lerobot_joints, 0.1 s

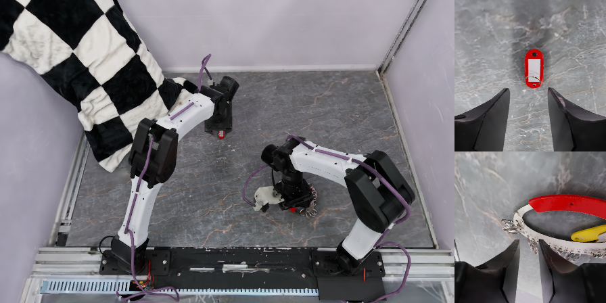R joints 39 98 59 -67 -3 -72, 174 -192 40, -25 -12 -96, 90 34 -28, 21. L joints -30 132 110 -48 -12 -29, 442 71 39, 39 2 -92, 1 -100 -1, 40. Camera -164 9 963, 49 3 -87, 1 -100 -3
{"right_j1.pos": 39.0, "right_j2.pos": 98.1, "right_j3.pos": 58.8, "right_j4.pos": -66.8, "right_j5.pos": -3.2, "right_j6.pos": -71.6, "right_grip.pos": 25, "left_j1.pos": -30.1, "left_j2.pos": 132.3, "left_j3.pos": 109.8, "left_j4.pos": -47.9, "left_j5.pos": -12.2, "left_j6.pos": -28.7, "left_grip.pos": 46}

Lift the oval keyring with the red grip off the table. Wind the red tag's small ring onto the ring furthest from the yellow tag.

{"right_j1.pos": 40.7, "right_j2.pos": 101.5, "right_j3.pos": 61.0, "right_j4.pos": -71.6, "right_j5.pos": -5.5, "right_j6.pos": -74.2, "right_grip.pos": 24, "left_j1.pos": -30.1, "left_j2.pos": 132.3, "left_j3.pos": 109.8, "left_j4.pos": -47.8, "left_j5.pos": -12.2, "left_j6.pos": -28.7, "left_grip.pos": 45}
